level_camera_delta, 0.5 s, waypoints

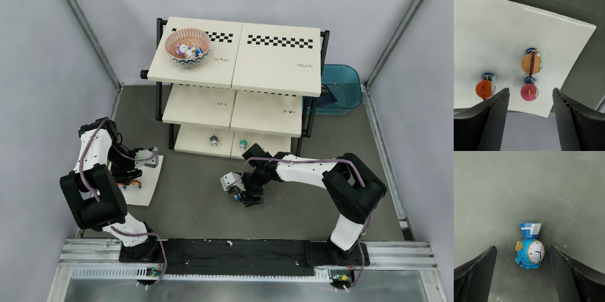R 31 932 334, -60 77 -21, -31 2 95, 62. L -367 860 389, 23 97 -6, 11 -8 -99, 52. Camera 958, -3 87 49, 100 3 0

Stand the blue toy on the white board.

R500453503500502485499 L500500501500500500501
